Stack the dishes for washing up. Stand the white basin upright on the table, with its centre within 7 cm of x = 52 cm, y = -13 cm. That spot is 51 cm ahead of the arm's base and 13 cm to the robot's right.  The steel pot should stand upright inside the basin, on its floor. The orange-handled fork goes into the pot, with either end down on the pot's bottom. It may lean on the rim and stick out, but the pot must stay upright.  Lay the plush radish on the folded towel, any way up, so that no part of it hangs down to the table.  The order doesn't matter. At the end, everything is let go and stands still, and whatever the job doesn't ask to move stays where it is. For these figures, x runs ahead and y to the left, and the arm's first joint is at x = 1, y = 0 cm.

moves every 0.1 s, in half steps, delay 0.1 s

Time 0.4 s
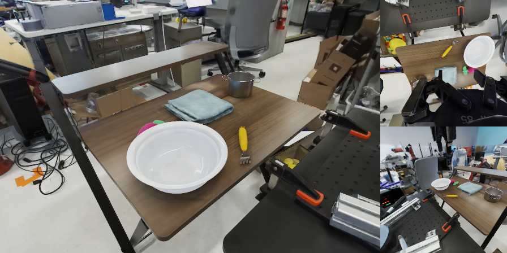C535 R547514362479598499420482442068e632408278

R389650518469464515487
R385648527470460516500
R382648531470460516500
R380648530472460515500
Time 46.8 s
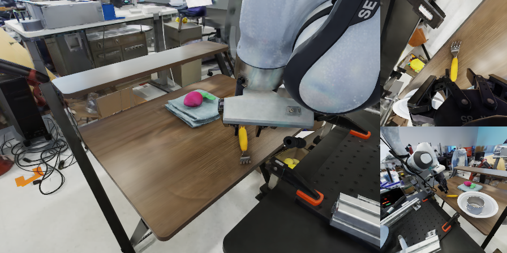C535 R532583358505595530401501513043e567429288

R497550520
R495542516
R493532513
R494524510
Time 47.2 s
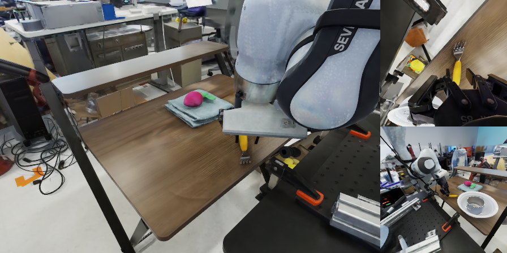C535 R533589360506595530401502514042e562434292

R493520508
R493518508
R493518508
R496518509
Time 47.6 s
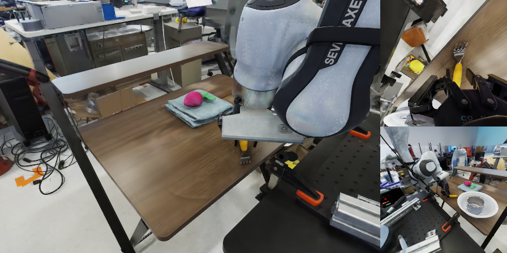C535 R533593361506595530401502514042e560437294

R495514507
R496508505
R495504503
R494500501
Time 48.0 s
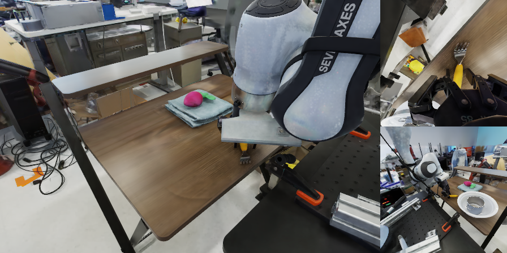C535 R533595362506595530401502514042e559439295

R494500501
R496500500
R498500501499498503460
R501500502499498503460
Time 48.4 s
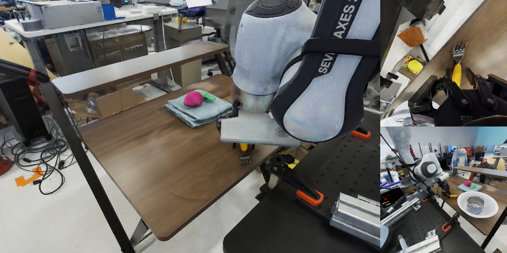C535 R532595362505595531401501513040e559439295

R503500501500498500462
R504498500500500500471
R505500497500500500480
R504500495500500500481
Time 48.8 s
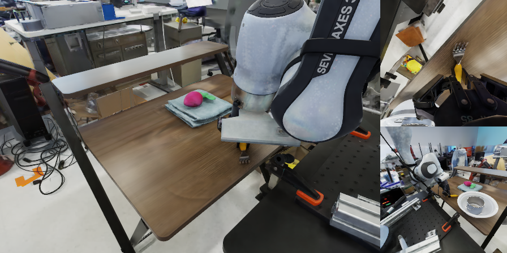C535 R532595362504595531401500512019e559439296

R504500495500500500481
R504500495
R504500495
R503500496
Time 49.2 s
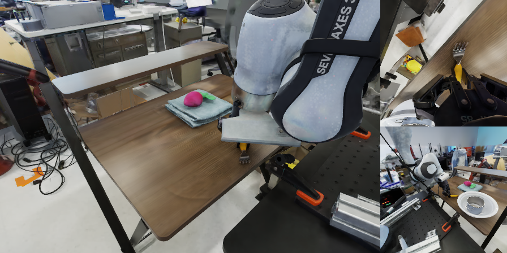C535 R532595362504595531401500512019e559439296

R503500496
R503500496
R503500496
R503500496
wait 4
R501480497
R501458497
R501426497
R498394501
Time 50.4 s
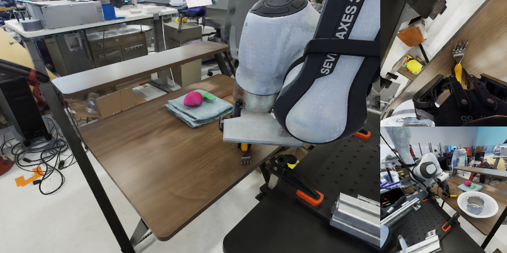C535 R533594362504595531401500512019e560438295

R500364504489502501490
R504348503480502502490
R526344522460502506490
R547346540443500509490
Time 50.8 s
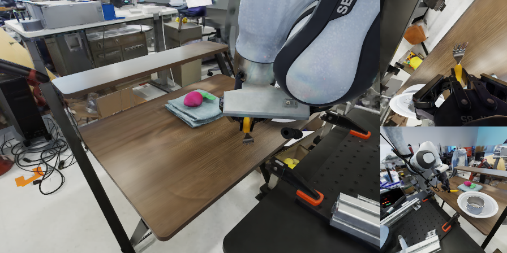C535 R532581363505595530401501513019e567429291

R570362569428500515490
R578374592421500519490
R577398606420500521490
R575424611421498519490
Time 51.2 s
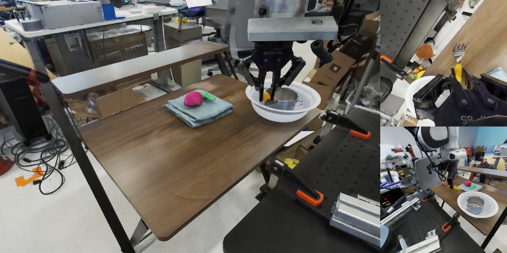C535 R545563370502600492401503514019e590417305

R575458619424498515490
R578486628427496508490
R571520625440496503490
R565544617452496499490
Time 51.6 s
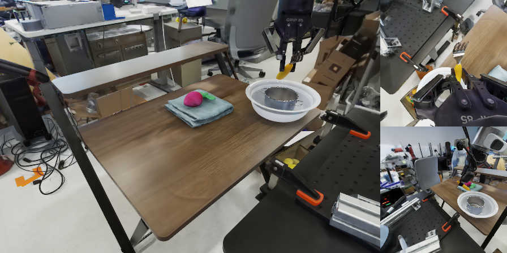C535 R559552382491589454401497514019e592421319

R541556587469496497490
R520552562481496495490
R505532543490496494490
R499510530494498494490
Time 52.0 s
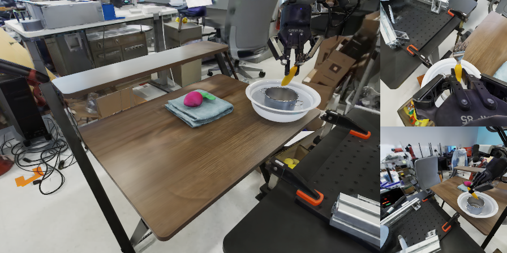C535 R566559391490580441401497513019e587435335

R501494527497500495490
R507488526
R511488524500502496490
R513490523499504494490
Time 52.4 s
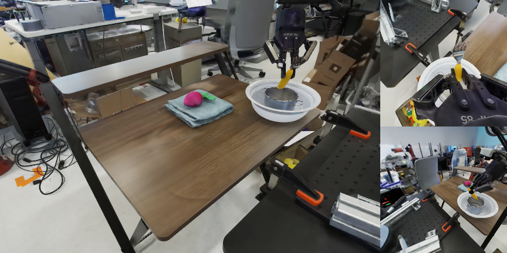C535 R564561393491579439401498511019e585438337

R513494520499502494490
R512498514501502493490
R508502507501502493490
R505502502501500493490
